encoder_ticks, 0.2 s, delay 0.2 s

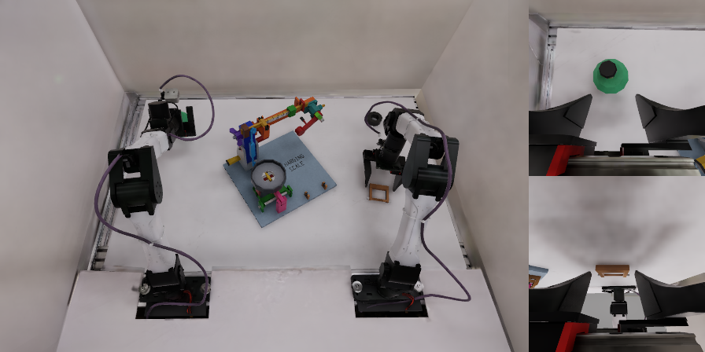R joints -8 129 99 -74 -1 3, 330 -346 20, -25 6 -96, -19 -98 -1, 87. L joints 6 117 78 4 4 2, 547 353 74, 82 2 -58, 3 -100 1, 92. Camera -169 41 950, 50 1 -87, -1 -100 -1
1954,3517,3172,1203,2034,2079,87,2116,3383,2937,2096,2093,2074,92

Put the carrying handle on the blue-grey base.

1956,3520,3164,1219,2041,2083,88,2116,3383,2937,2096,2093,2074,93
